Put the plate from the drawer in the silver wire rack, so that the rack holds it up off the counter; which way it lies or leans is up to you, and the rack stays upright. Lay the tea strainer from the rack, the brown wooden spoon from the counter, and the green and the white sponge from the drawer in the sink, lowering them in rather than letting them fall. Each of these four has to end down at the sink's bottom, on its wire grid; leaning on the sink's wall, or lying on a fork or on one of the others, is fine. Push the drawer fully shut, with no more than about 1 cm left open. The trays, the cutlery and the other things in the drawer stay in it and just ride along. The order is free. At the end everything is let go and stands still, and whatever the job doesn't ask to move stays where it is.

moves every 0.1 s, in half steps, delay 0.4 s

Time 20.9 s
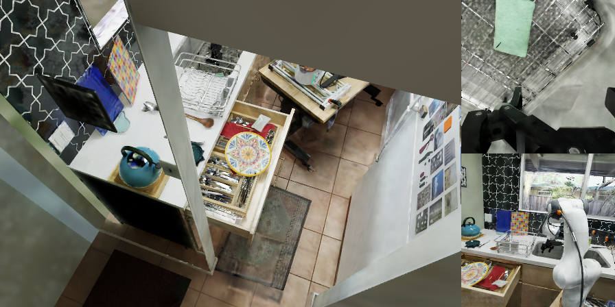C559 R470871638488598483538489408088e578747631

R608468464504494487500
R615468459504494487500
R598472466504496489500
R601474461504496489500
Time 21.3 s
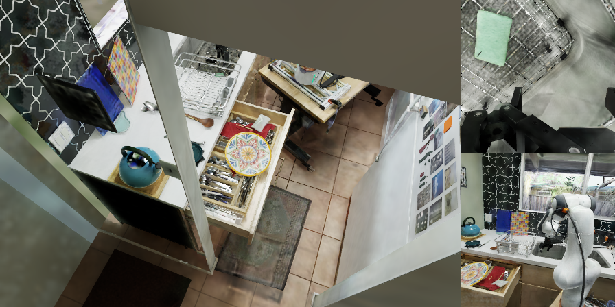C559 R480864632493598483543488411088e588742632

R607476460504494489500
R616478454506494489500
R599482463505496491500
R601482459505496491500
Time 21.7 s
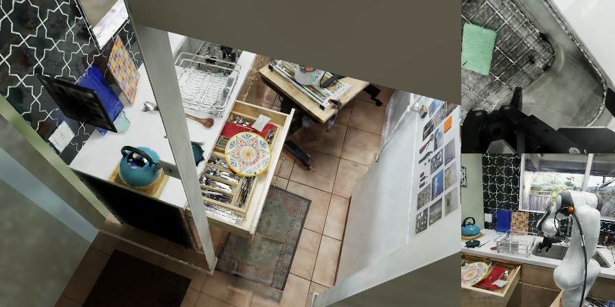C559 R490861626497599485547488412088e597739634

R603486459507494491500
R610488452509492490500
R593490462507496491500
R592492456507496491500
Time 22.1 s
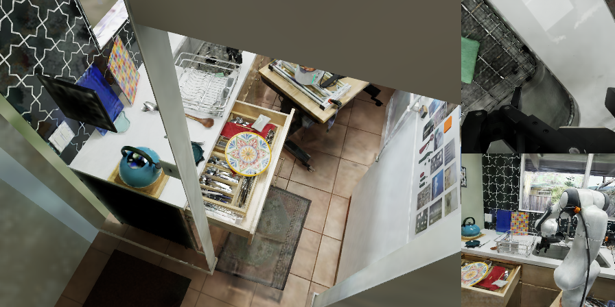C559 R500859619500599486551488415088e605737635

R592494454507494491500
R597496448509492490500
R583498460509494492500
R578500455509494492500
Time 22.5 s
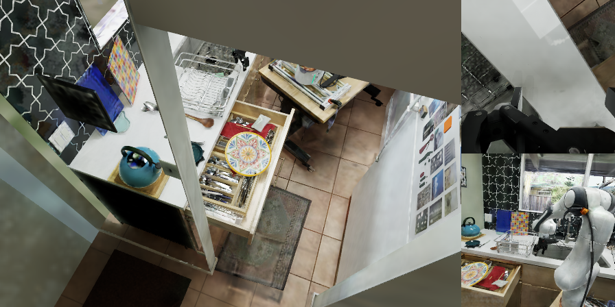C559 R510858612503599488554488417088e611736637

R577504451509494492500
R580508442511494492500
R568508456509496494500
R563512451509496494500
